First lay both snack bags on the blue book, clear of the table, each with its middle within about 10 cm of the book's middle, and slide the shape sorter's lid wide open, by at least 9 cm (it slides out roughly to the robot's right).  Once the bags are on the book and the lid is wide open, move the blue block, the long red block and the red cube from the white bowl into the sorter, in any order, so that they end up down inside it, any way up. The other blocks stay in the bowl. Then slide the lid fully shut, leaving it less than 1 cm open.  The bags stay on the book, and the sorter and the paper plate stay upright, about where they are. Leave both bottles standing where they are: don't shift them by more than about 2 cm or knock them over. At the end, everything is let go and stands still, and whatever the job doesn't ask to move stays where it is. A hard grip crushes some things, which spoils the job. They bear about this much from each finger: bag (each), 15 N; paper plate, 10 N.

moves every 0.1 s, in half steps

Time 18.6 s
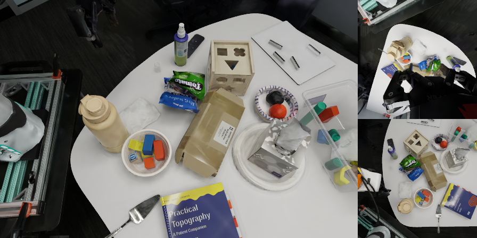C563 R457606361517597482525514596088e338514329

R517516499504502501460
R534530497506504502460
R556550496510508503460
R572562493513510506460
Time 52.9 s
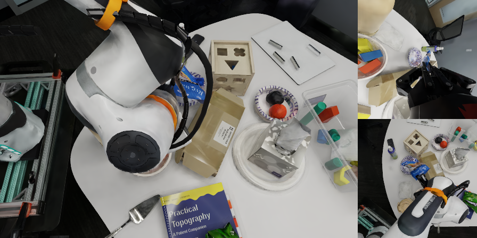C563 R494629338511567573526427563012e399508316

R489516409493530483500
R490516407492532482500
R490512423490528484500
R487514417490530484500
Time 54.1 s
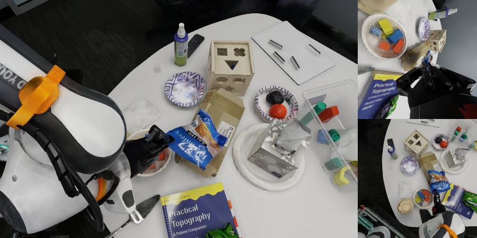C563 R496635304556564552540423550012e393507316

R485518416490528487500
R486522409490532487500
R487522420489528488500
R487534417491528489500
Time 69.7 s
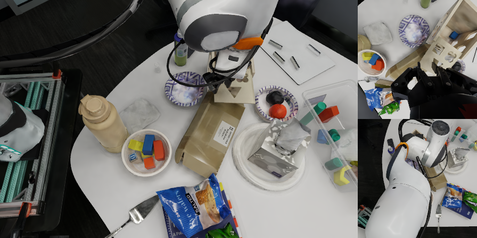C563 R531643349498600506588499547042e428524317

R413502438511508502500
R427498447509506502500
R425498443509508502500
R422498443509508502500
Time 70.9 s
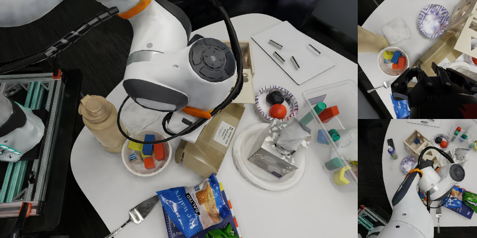C563 R508648321496598519595498531042e414515311

R423506436508510499500
R435504450506508500500
R435508447506508500500
R434512445507510501500
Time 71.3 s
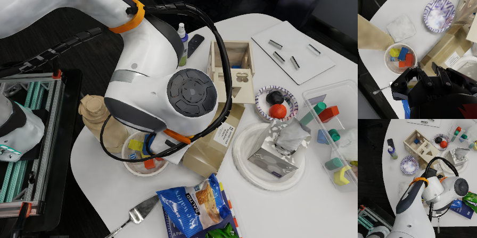C563 R501650313496597522597498525042e411514310

R432514444508510499500
R435522444507508501500
R441524452506506500500
R449522464504506498500
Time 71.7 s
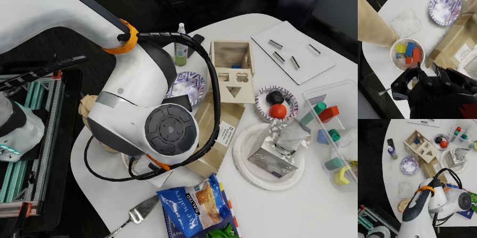C563 R494654304496597525598499520042e409513307

R458520475504504498500
R466518481
R472512489
R478514495504500498500
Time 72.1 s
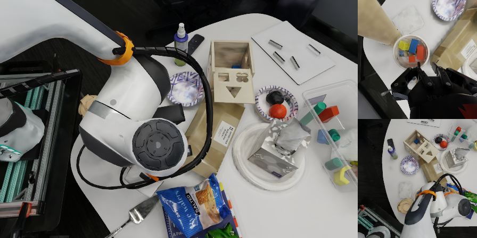C563 R491657301496597526598499518042e409513306

R483516498
R486520498
R486522498
R484524497
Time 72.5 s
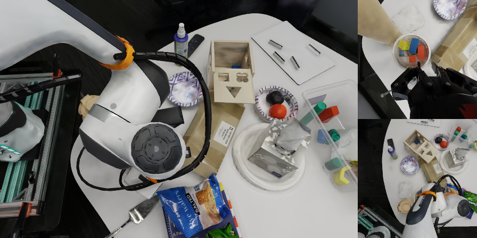C563 R490658301496597526598499518042e410514306

R484522497
R486516498
R486510498
R487504500
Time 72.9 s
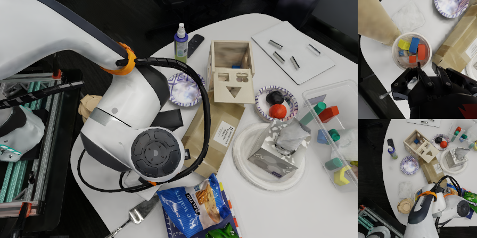C563 R490661300496596526598499518042e411515304

R487502500
R487502500
R487502500
R489502498
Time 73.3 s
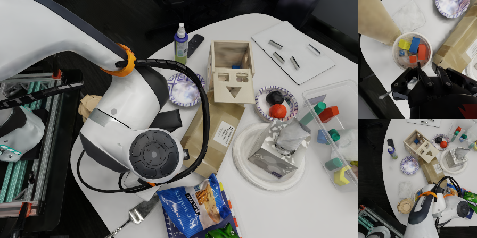C563 R490661300497596527598498518042e411515304

R490500499
R494498500
R497496503
R500494503
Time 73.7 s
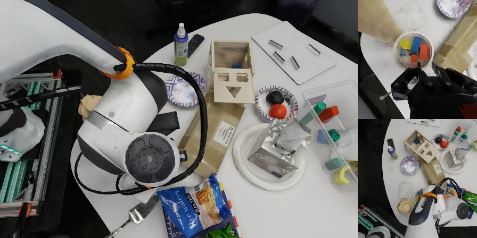C563 R488662300497596528598498519042e411515304

R502494504
R500494503
R499496502
hold
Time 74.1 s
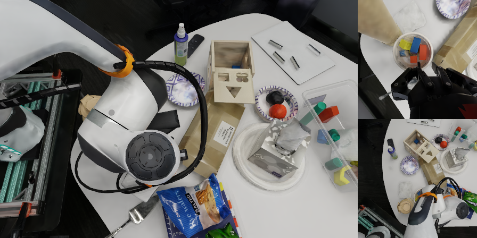C563 R489661300497596527598498519042e410515304

hold
hold
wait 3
R496506505510504498500
R491514511520506496500
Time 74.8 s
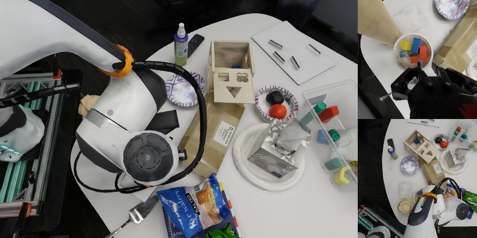C563 R488661301498596529598497517042e410515304

R488524514525506492500
R485534514526504494500
R488540516520502496500
R496542517513498498500
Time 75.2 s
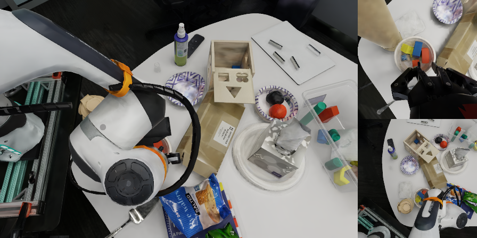C563 R485664303502592539599492513042e410515301

R503534515507498498500
R505532515
R505528512
R504528511
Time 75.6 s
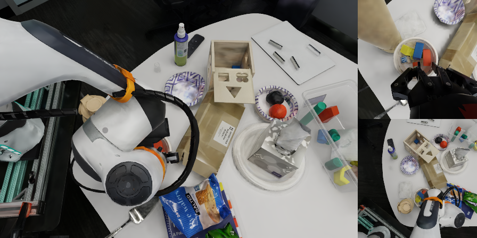C563 R484667305502591541599492513042e411517299

R502528510
R502530510
R502528510
R505524507
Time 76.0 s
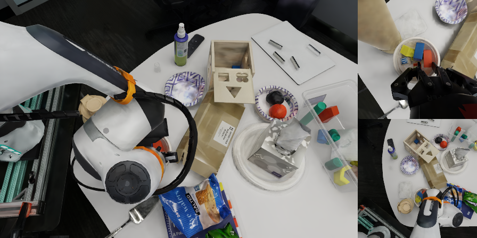C563 R484669305502591541599492513042e412518299

R506520505
R507516504
R507514504
R507512504
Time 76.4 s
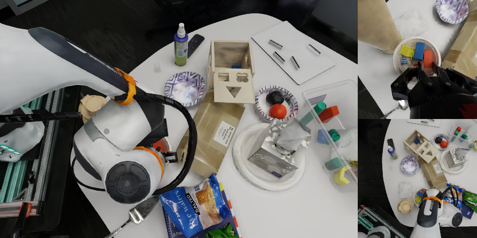C563 R484670306502591541599492513042e413518298

R507512504
R507508504
R509504502
R507502501
